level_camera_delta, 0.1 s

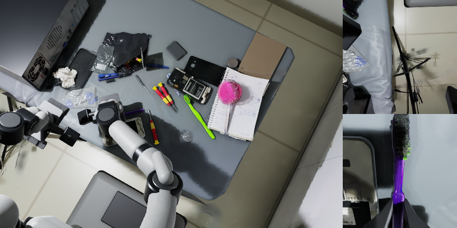R -202 1424 301, 1 100 -1, -26 1 97, 10. L -364 1246 230, 0 100 -2, -51 -2 -86, 89. Camera 1438, -1 98 21, 100 1 0

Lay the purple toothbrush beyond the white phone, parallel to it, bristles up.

R495502502501499501490 L500500500500500500499
